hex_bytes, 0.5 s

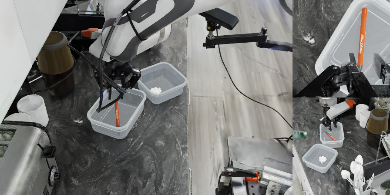R -96 680 763, -12 99 -3, 98 13 14, 32. Camera 779, 0 67 74, 100 1 0

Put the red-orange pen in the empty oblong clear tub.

8028016FE80880B802A1A
